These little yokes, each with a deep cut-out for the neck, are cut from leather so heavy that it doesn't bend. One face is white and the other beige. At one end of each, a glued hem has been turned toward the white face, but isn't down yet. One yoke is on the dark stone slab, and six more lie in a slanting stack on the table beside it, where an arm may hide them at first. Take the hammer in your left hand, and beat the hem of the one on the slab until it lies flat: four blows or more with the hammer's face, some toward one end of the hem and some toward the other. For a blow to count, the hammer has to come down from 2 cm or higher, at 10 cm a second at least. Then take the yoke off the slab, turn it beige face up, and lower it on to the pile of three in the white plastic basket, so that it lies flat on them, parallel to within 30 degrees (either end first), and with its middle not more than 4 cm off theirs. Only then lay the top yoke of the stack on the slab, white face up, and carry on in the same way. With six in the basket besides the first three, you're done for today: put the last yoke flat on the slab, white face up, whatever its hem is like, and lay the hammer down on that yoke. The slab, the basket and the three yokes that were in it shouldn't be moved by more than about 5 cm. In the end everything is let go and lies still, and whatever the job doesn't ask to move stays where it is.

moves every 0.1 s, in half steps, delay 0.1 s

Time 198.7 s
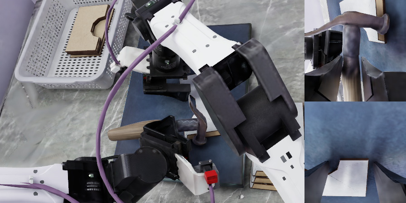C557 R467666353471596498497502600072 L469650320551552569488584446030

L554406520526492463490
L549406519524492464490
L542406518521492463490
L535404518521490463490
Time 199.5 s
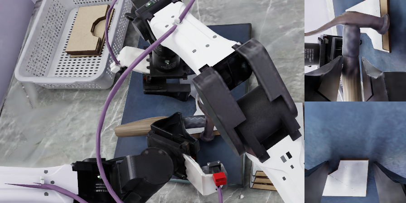C557 R467666353471596498497502600072 L473647321553546571489587452030

L525430512512492468490
L515448508509494475490
L509464504506496481490
L505476502502498487490
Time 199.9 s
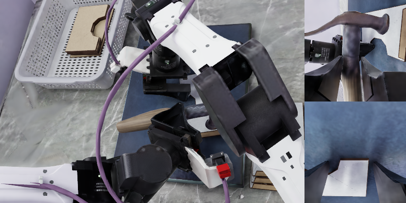C557 R467666353471596498497502600072 L476641323554537576499590456030

L504484500501500490490
L504488498499502494490
L504492498
hold
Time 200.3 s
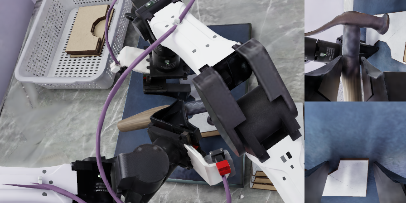C557 R467666353471596498497502600072 L476638323555534576504590457030

L501504497
L501508497
L501508497
L502508499
L502508499
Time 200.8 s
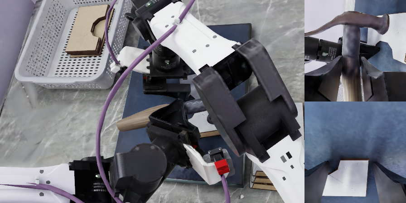C557 R467666353471596498497502600072 L476638323555534576504590457030

L500506500
L498506501
L498506501
L496506502
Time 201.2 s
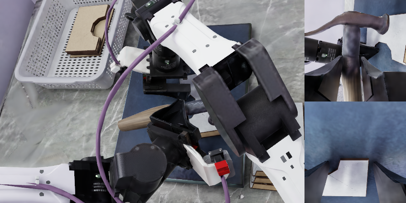C557 R467666353471596498497502600072 L477638323556534575504590457030

L496504502
L496504497512500505490
L497502495522502506490
L498500492533504510490
L497504490539504513490
L497528495532500512490
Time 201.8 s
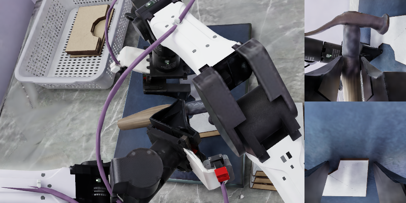C557 R467666353471596498497502600072 L477637321558528577501594465030

L496546500521498509490
L494570501512496505490
L492586502508496502490
L491598500507498501490
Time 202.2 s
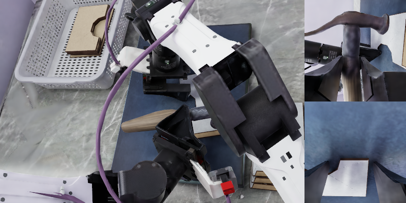C557 R467666353471596498497502600072 L478645321557524578498596472030

L491578500505498502490
L490494499506498499490
L492426498
L489406497
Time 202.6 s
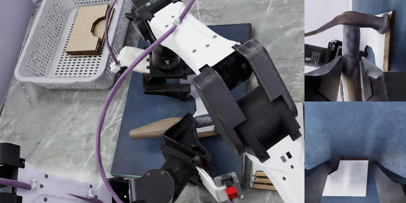C557 R467666353471596498497501600072 L477650322557523579498596473030

L492402498
L497464499
L496532500500500513490
L493588499501500518490
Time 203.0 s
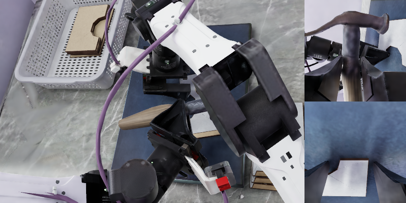C557 R467666353471596498497501600072 L477636322558518579505596474030

L493614499501500518490
L490624499502500512490
L490592499502500508490
L495498498
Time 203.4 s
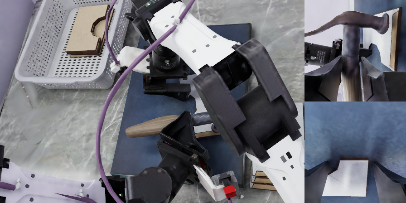C557 R467666353471596498497501600072 L477652322556523579498596473030

L495422498
L495404498
L497400499
L501464502
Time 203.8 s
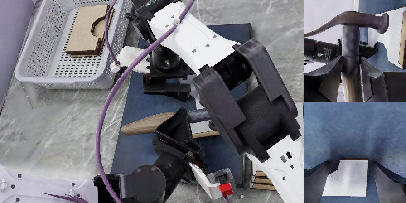C557 R467666353471596498497501600072 L476638322558519579503596474030

L496536502500500513490
L494592501501500518490
L494616501500500516490
L491624500501500511490
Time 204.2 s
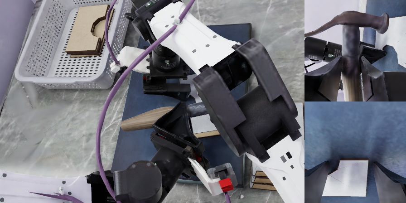C557 R467666353471596498497501600072 L477644322557522579500596473030

L491590500503502505490
L494498501
L496422500
L462404498
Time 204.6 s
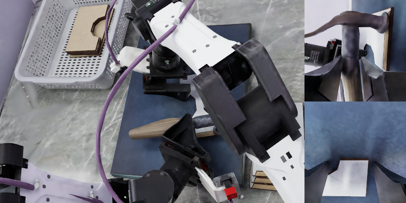C557 R467666353471596498497501600072 L477651322557523579498596473030

L434400495
L416464496501500506490
L406542494499500519490
L421584497498500526490
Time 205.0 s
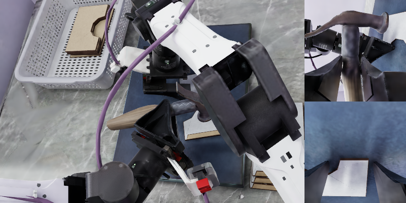C557 R467666353471596498497501600072 L468634321559516579507596475030

L448604501499500523490
L477592503501500511490
L496594505
L495578503
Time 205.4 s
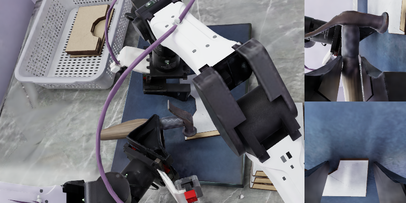C557 R467666353471596498497501600072 L462650320557524579496596473030

L493492504
L492418502
L489402501
L492408502
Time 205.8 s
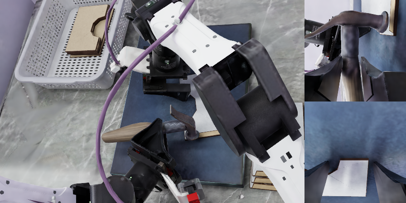C557 R467666353471596498497501600072 L461643320558520579502597474030

L496484502500500512490
L494558501499500523490
L491604500497500524490
L491620500499500519490
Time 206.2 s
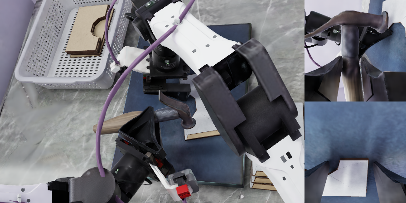C557 R467666353471596498497501600072 L462640320558520579502597474030

L489618501501500511490
L494578501
L496486502503500494490
L495418498
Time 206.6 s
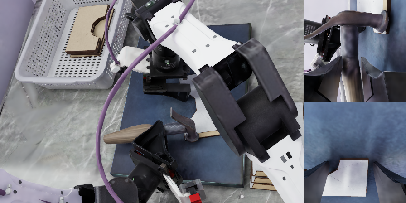C557 R467666353471596498497501600072 L462653320557523579498596474030

L490402499
L493408499
L497484499500500512490
L495556498499500523490
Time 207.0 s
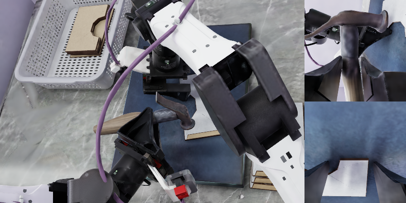C557 R467666353471596498497501600072 L462634320559515579508597475030

L493604499497500524490
L491620500499500519490
L489618501500500509490
L491578500
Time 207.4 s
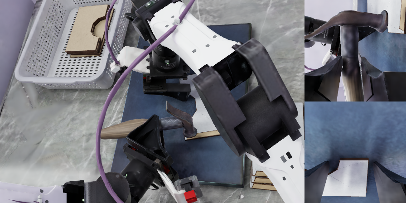C557 R467666353471596498497501600072 L461651320556525579495596473030

L496486502502500492490
L496418497
L522414502496502500490
L548434508490500503490
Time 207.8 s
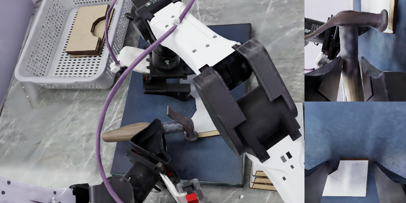C557 R467666353471596498497501600072 L461643320558519579503597474030

L565484510486500512490
L540534506487502523490
L526550506487502526490
L523544508488502520490
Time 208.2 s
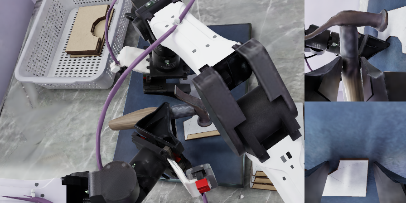C557 R467666353471596498497501600072 L470637321559522578503595470030

L531526511489500513490
L533514510490500507490
L525514509492500507490
L520518507493498508490
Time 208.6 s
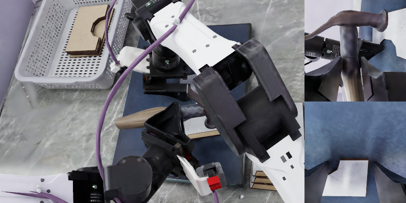C557 R467666353471596498497501600072 L475637321559527576501594466030

L518520508494498510490
L518520508493498508490
L519518510495498507490
L514518508495498507490
